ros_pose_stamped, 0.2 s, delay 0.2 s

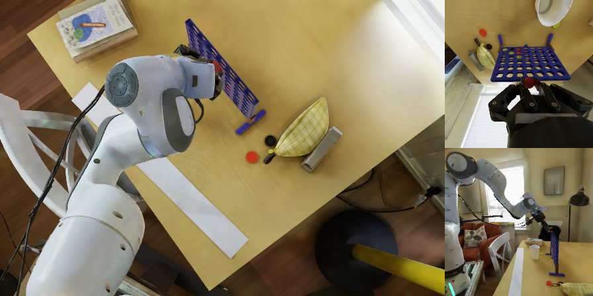R 646 93 271, 49 -20 -85, 39 92 0, 31. Camera 400 -70 1266, 10 6 -99, 49 -87 0
pose: {position: {x: 0.6462, y: 0.0930, z: 0.2713}, orientation: {x: 0.190, y: 0.943, z: -0.052, w: 0.269}}
gripper: {position: 0.0306}

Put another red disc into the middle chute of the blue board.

pose: {position: {x: 0.6719, y: 0.0930, z: 0.2725}, orientation: {x: 0.179, y: 0.937, z: -0.059, w: 0.294}}
gripper: {position: 0.0177}
